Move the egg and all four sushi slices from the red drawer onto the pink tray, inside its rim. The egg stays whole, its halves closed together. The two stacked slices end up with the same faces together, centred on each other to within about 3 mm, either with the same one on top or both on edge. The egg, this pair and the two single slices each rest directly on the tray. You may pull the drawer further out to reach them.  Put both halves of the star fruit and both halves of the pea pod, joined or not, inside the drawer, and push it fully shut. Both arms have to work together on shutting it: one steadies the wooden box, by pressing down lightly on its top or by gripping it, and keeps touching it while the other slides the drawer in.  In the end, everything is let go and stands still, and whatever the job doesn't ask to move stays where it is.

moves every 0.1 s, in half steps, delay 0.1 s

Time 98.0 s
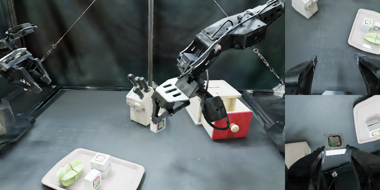C524 R510575378464591522434492425035 L432560404576565501503498400069

R438502436498474504490
R438502436498474504490
R440518444498478504490
R445528457498484502490
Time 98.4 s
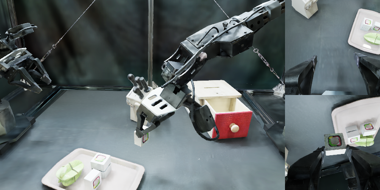C524 R500578367461591516447492416035 L432560404576565501503498400069

R454530467498488502490
R469512480498492504490
R479510487498496504490
R483514491
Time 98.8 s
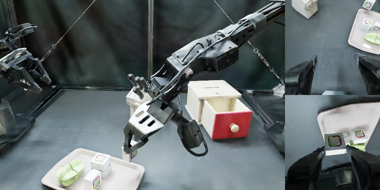C524 R494584362461591513452492413035 L432560404576565501503498400069

R486516495
R486510495
R488504497
R488502497
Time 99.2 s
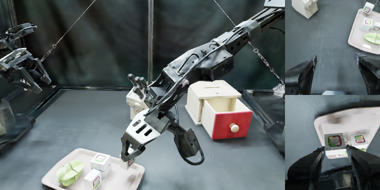C524 R492589361461591513452492412035 L432560404576565501503498400069

R488500497
R488502495
R488500497
R490494497
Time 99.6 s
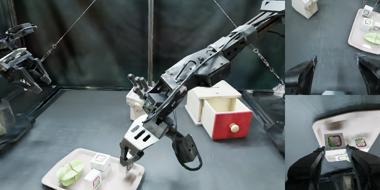C524 R492592361461591513452492412035 L432560404576565501503498400069

R490488497
R492486498
R492484498
R492484498
R494484496
R494484498
R494486498
R496486498
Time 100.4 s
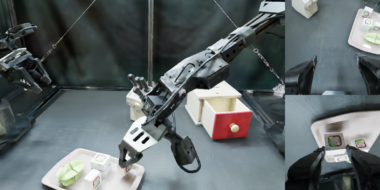C524 R491593361460591513453491412035 L432560404576565501503498400069

R498488498
R498492500
hold
hold
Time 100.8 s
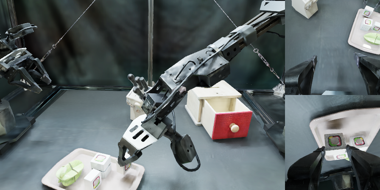C524 R490592361459590512453491412035 L432560404576565501503498400069

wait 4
R500508502
R500516500
R500522502
R504530504
R506534506
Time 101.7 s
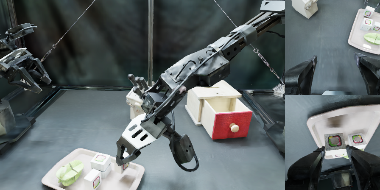C524 R489591360457590512453489412035 L432560404576565501503498400069

R508540505
R508540507502500494490
R510536507502500494490
R510528507502500494490
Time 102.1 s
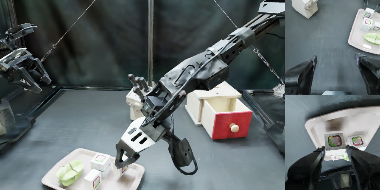C524 R489593360456589511453488412035 L432560404576565501503498400069

R511526509504500494514
R510526507504500494512
R511528509504502494508
R508518505
